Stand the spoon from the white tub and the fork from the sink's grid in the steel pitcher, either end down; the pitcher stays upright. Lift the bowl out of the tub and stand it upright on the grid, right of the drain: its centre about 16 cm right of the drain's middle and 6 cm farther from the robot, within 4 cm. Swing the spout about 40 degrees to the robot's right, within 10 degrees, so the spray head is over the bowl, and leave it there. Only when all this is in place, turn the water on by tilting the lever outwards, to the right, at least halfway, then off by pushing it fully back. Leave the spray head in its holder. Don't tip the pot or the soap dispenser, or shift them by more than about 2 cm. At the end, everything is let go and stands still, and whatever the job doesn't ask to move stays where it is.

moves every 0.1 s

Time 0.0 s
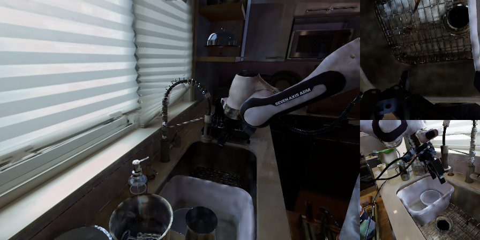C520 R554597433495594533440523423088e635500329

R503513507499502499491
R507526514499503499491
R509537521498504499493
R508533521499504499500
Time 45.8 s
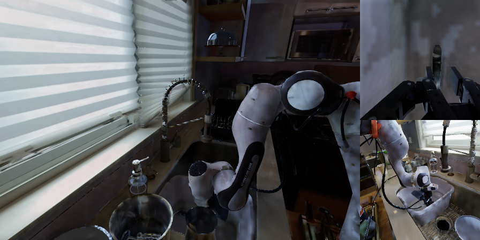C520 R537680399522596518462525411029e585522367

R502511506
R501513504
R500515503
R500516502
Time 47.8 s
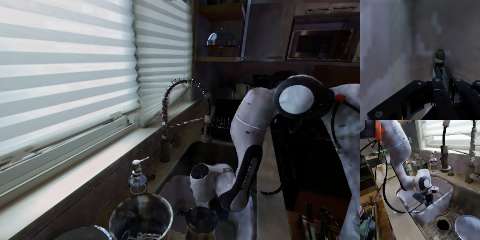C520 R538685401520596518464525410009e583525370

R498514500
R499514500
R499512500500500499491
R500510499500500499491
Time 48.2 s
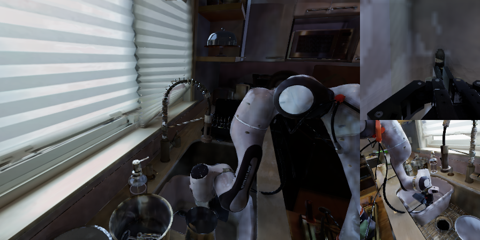C520 R537685401520596519464525410009e583525370

R500510499500500499491
R500510499
R500510499
R500510499
R500510499
R500510499
R500510499
R500510499
R501492492
R502475485499501499491
R500457476497506497491
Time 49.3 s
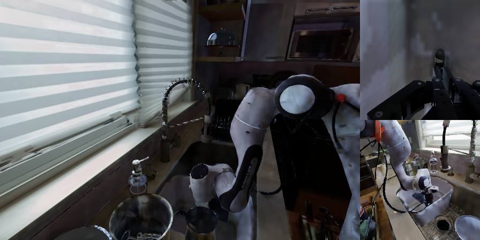C520 R537684400520596518463525410009e584523368

R499441470495511496491
R498435468492516494491
R499436469490519493491
R500439469488520493491
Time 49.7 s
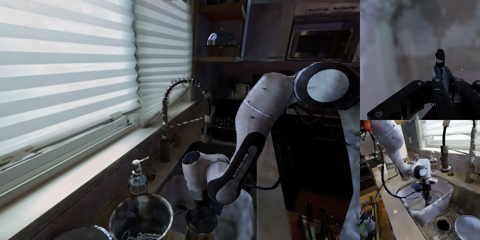C520 R534668391526596508448521417009e590515362

R498443469486521494491
R495442468484520494491
R493440466483520495491
R491436464482519496491
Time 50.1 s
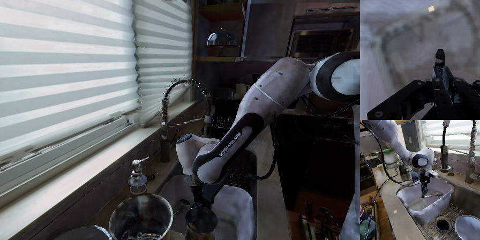C520 R532652382531594488431513429009e596510357

R491433462481519496491
R491430461479518497491
R490428460479518498491
R489427460478517499491
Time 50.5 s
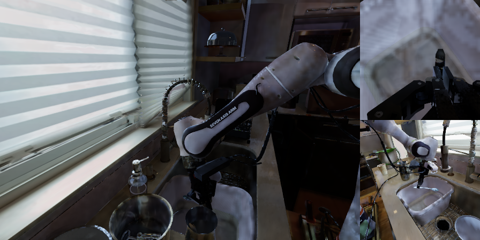C520 R529633372529589465418504443009e601507352

R489426459478517499491
R489425458478517499491
R489424458478518499491
R489424458478518499491
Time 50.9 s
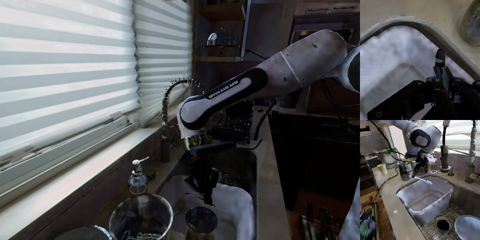C520 R525613361521580443409494458009e605505348

R489423458478518500491
R489423459479518500491
R489422460479519499491
R490422461479519499491
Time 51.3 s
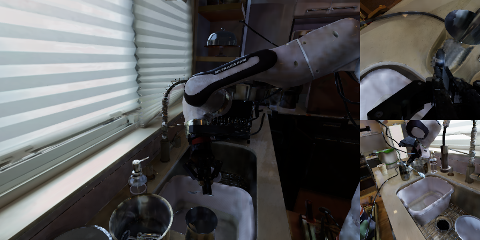C520 R521592350509566426403488478009e610502343

R490422461479519499491
R491423462479518500491
R492425462478518500491
R494430463478518499491
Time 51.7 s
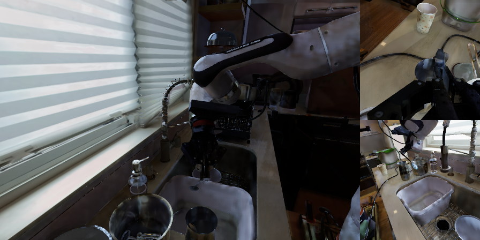C520 R517571339494550413401486499009e615501337

R495433463478518499491
R496439465478518499491
R496443467478518499491
R498455470477517498491
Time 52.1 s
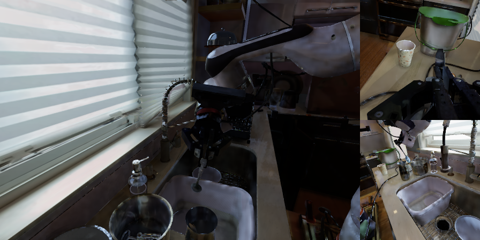C520 R513554330479531407402489519009e621500330

R498465473476516498491
R500479479478513498491
R500489485480511499491
R500495489482510499491
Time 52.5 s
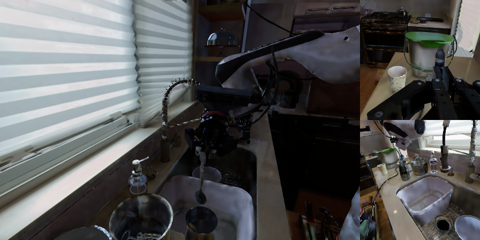C520 R512550325469515406405496531009e625500325

R499495493485508500491
R499494495490506500491
R499491497494504501491
R499489498497503501491
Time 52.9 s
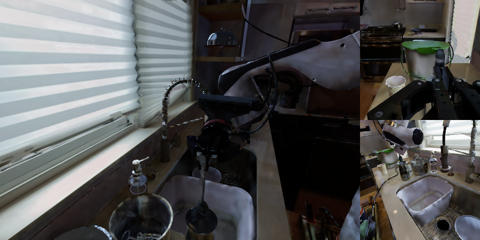C520 R512552323464505407407501536009e626500324

R498488498498502502491
R498489498498502501491
R499491498
R500495499
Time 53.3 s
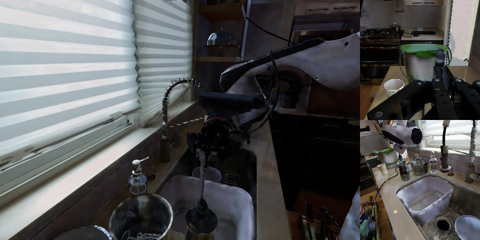C520 R512549323462504407407500538009e627500323

R500498500
hold
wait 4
R500515503
R500530505
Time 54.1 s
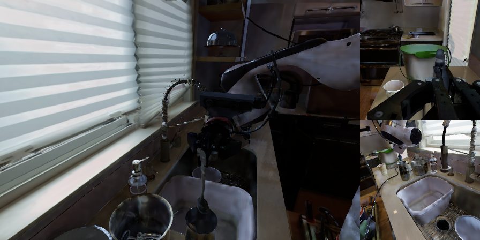C520 R512550323462503408408501538009e627500323

R500538507
R501547508
R501552509
R501550508502498502491
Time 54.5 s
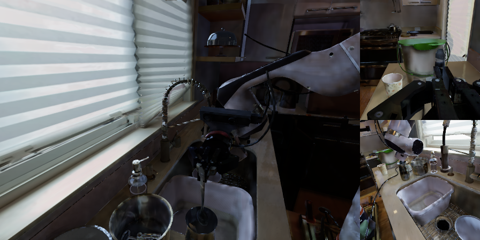C520 R513561325460502408408502540009e624500328

R501550508502498502491
R502549507502497502491
R502547506502497502491
R502535505502497502491
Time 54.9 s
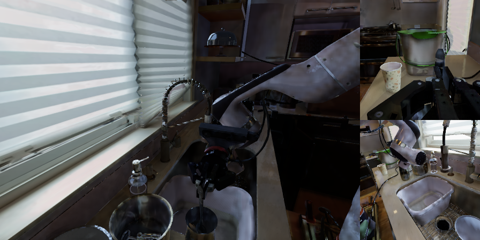C520 R513574326460502408408503540009e618500335

R501530504502498502491
R501527503502498502491
R502525503503497502491
R503523502503497502491
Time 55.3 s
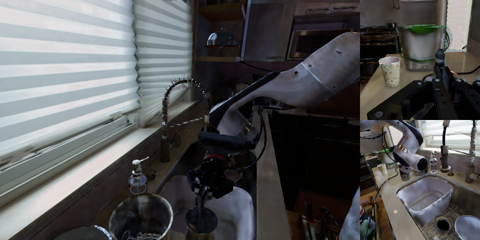C520 R512580327460501408408503540009e615501339

R503521502503497502491
R502518502503497502491
R502517501503497502491
R502516501503497502491
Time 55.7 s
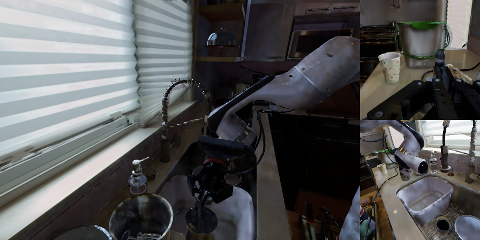C520 R513584328460501408408503540009e613501342

R502516501503497502491
R502514501503497502491
R502511501502497502525
R502509501502497502525
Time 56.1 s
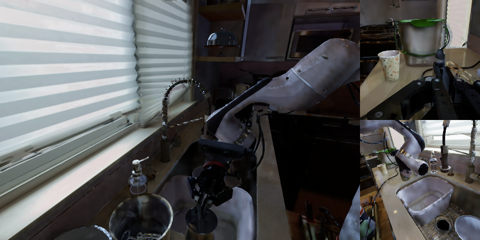C520 R513586328460501408408503540014e612502343

R502507501503497502524
R502506501503497503515
R502506501503497503507
R502506501503497502500
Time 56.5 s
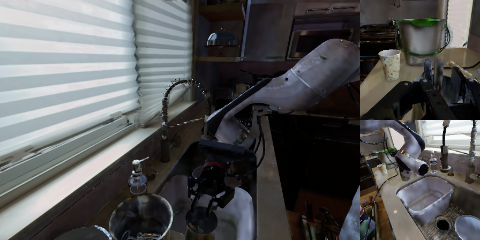C520 R513587328461502408408502539034e611502344

R501505501502497502500
R499503501
R499502501
hold
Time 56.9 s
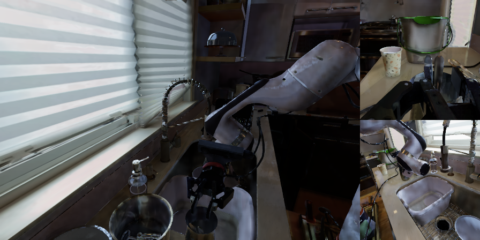C520 R513588328462503407407500538034e611502345

hold
hold
hold
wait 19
R506495513502500499500
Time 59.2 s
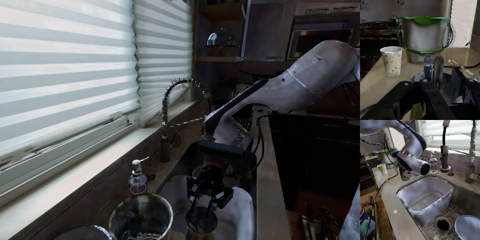C520 R513588328463503407407500537034e611502345

R511491527503500499500
R514487537505500498500
R511487536511498497500
R507490528517497496500
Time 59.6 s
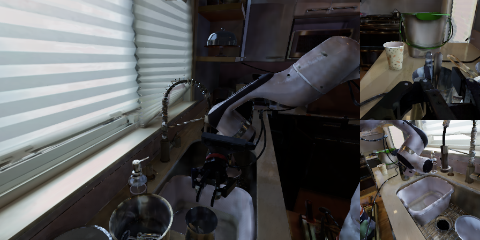C520 R517586336464510407407498536034e613502343

R502493516522495495495
R499497509525495494495
R496500509528495494493
R494501511528495494500
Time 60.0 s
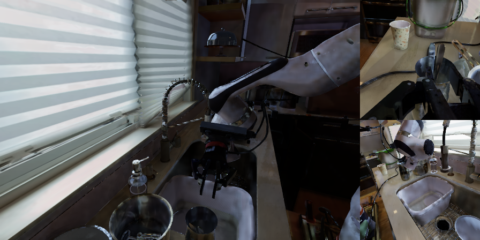C520 R519584339471532410404496529028e618500337

R493501518528495494500
R493501525528496495500
R492500534528496495500
R491499539527496495500
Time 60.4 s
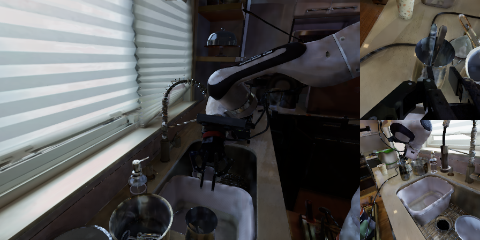C520 R520584346479558421403495522027e621500331

R490497545527496495500
R489496549526496496500
R489496552525496496495
R489496553524497496495
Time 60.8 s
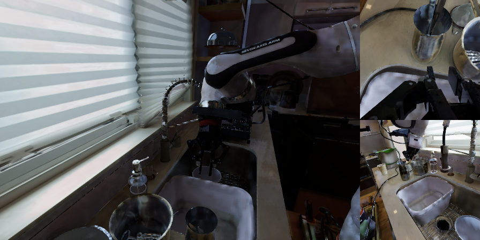C520 R520583359486578439401496516024e621500330

R489497541518498498500
R488497542517497498500
R489498546518497497500
R489499541516497498500
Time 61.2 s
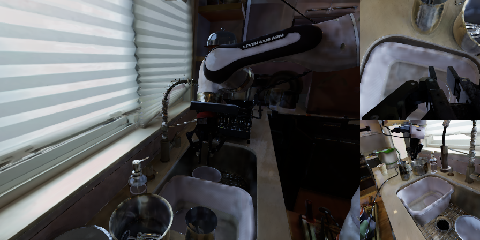C520 R520582371491589456401496513022e621500330

R488498544517497498500
R488498548519497498500
R488499539515497498500
R488498540516497499500
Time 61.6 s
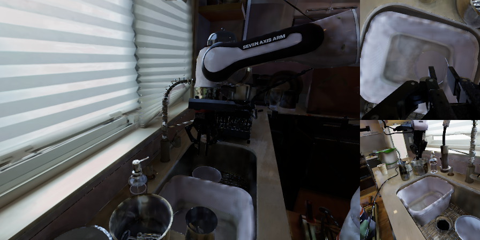C520 R521580382495596473400498509022e620500330

R489497544519496499500
R491496548522495499500
R492495548524495499500
R494494544525495499500
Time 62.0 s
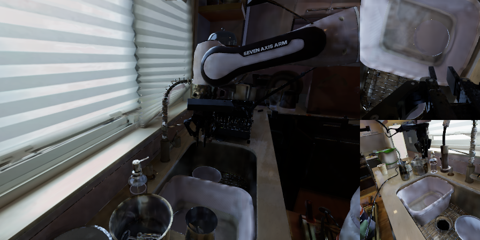C520 R521579394498600493400499505022e620500330

R496493540525494500500
R499492535525494501500
R503493531526494501500
R507493526526493501500
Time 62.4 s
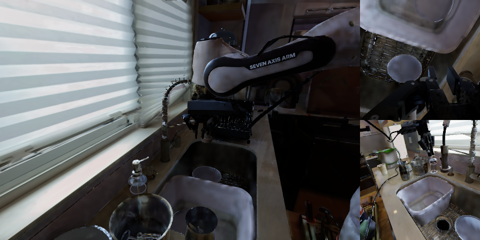C520 R521575407499598522400499499022e622500326

R509493521526493502500
R511492518526493502500
R512492516526493503500
R513492517526492503500
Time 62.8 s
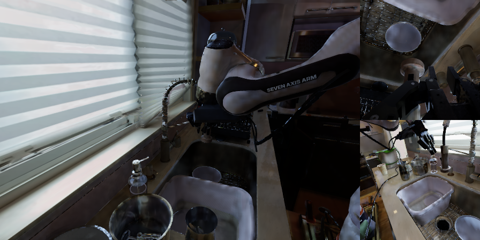C520 R523571413496588547400499493022e627501317

R514492517526492503500
R513495518521493502500
R512497516515495501500
R508499515510496501500
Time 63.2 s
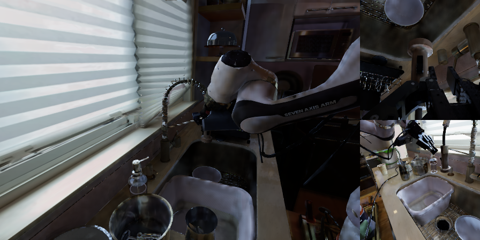C520 R528569418492577564401500488022e630503309

R504499513507497501500
R501500512505497500500
R500500511504497500500
R499500510504497500500
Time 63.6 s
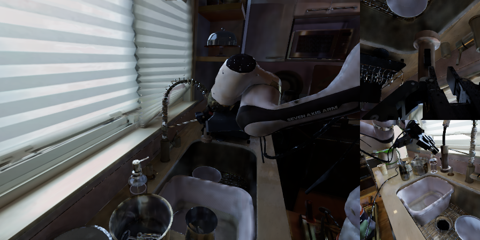C520 R530569421492573567401501487022e630503307

R499500510504497501500
R498500508503497501500
R497501506502497501500
R496501504
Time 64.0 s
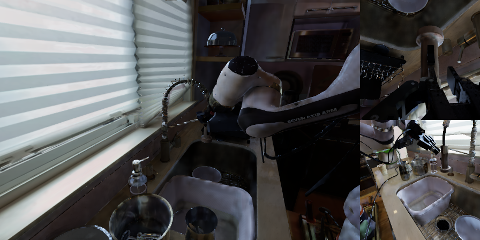C520 R531568423491572569401501486022e630504306

R495501503
R495501502
R495501502
R496501502
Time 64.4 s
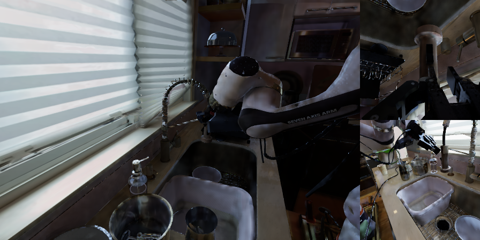C520 R531568423490571569401500485022e630504306

R497501502
R498501501
R498501501
R498501501
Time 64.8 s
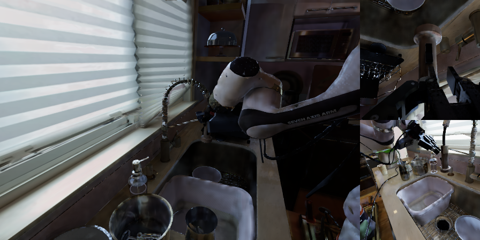C520 R530568423489571570401500485022e630504306

R499501501
R499501501
hold
hold
hold
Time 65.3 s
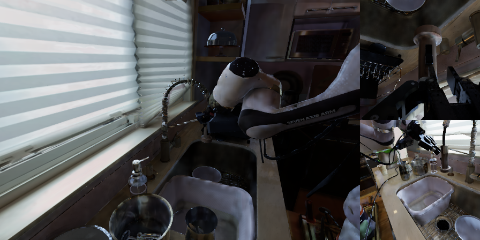C520 R530569423489571569401500484022e630503307

R502499507
R504499513
R508499524501501500500
R511499532
R512499540502500500500
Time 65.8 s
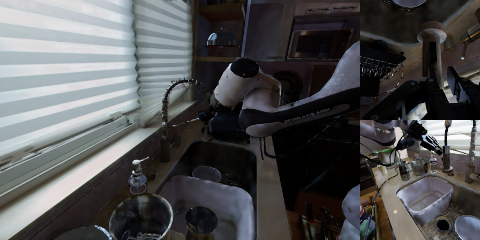C520 R533569430490570570401501485022e628503309

R512499545
R509499548502500501500
R506499549502500501500
R501499549503500501500
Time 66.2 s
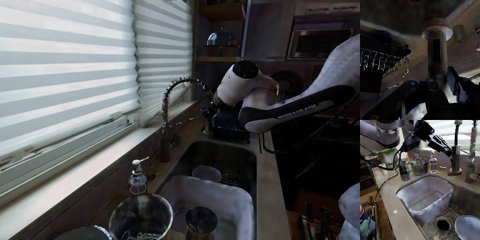C520 R538569443490568572401501484022e625501314

R498499547
R497499536
R495499531501501502500
R494499527
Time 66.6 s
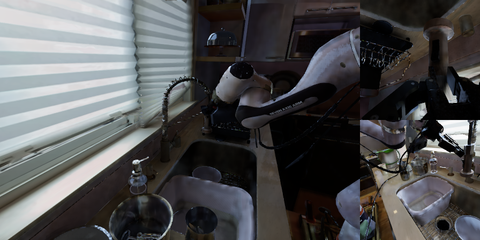C520 R538569453489567574401502483022e622500322

R494498525
R494498522
R495498518501501502500
R495498515501501502500
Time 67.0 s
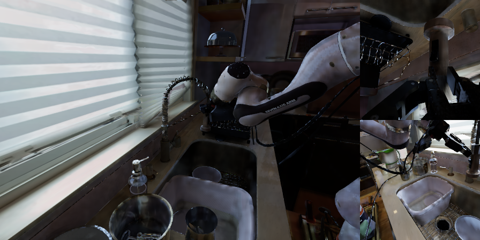C520 R537569459489566574402503483022e620500327

R496498513501502503500
R496498512501502503500
R496498513501502502500
R496498513
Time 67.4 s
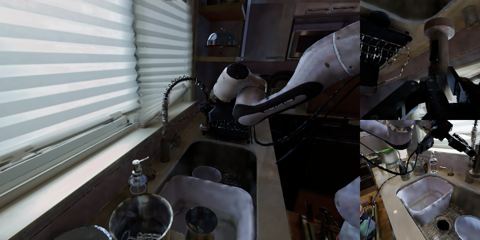C520 R537569462488566574402502483022e619500330

R496498511
R497498508
R498498506
R498498504
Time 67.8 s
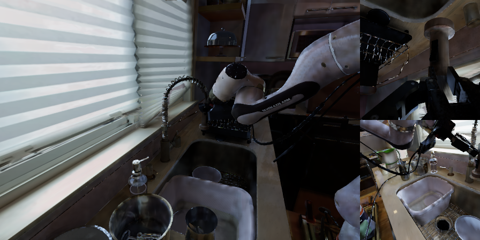C520 R536569464488566575402502483022e619500332

R499498503
R499498502
R499498501
hold
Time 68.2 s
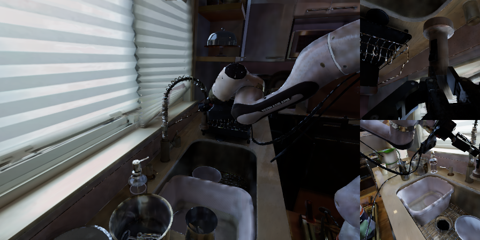C520 R536569464488565575401500484022e619500332

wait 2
R501501499
R501502499
R501502499
R501502499
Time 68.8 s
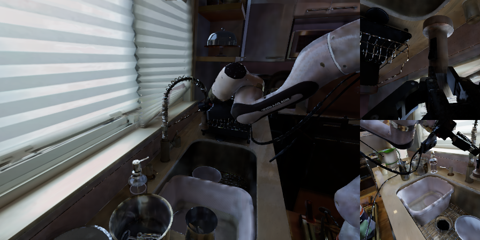C520 R536568465488565575401501484022e619500332

R501502499
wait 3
R504501490
R507501480
R500507471502497501500
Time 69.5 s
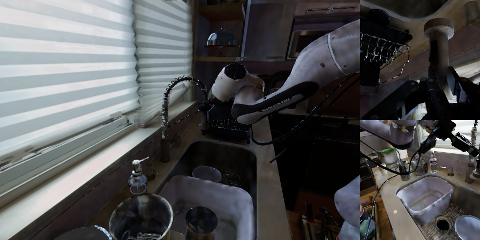C520 R536569463489565575401501484022e619500332

R492511464504495502500
R480517467506491503505
R472522473507489504505
R468526480507488504500
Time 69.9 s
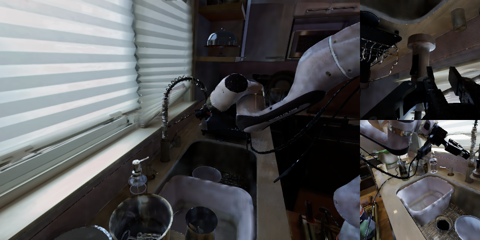C520 R529574455483560578403502477028e618500329

R465528485506487504505
R461530487505486505505
R457528490504486505500
R466519493502489505500
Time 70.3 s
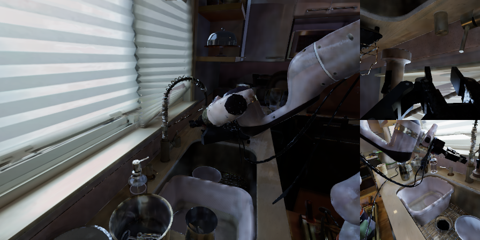C520 R520582452472552581406503466033e614501335

R465520500500489504500
R464522506500489503500
R462525508500489502500
R463529517499490501500
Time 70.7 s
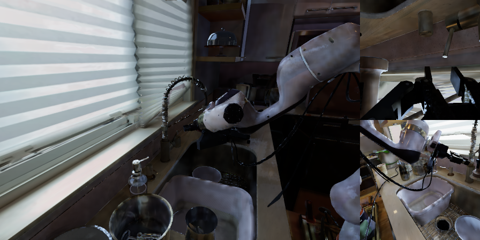C520 R511587454464549579410502457033e613502346

R464531524497490501500
R468527524496491500500
R471526523496492500500
R475524521497494499500
